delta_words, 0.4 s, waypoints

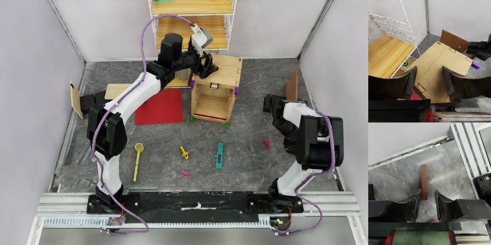R 438 909 391, 71 65 -28, -34 -3 -94, 39. L 82 666 645, 86 21 47, 48 3 -88, 69. Camera 955, -2 87 50, 100 3 0

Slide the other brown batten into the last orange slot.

R right 5 down 16 away 7 tipaway 2 ccw 1 open 1 L down 15 near 2 tipnear 2 cw 1 tipleft 1 open 1
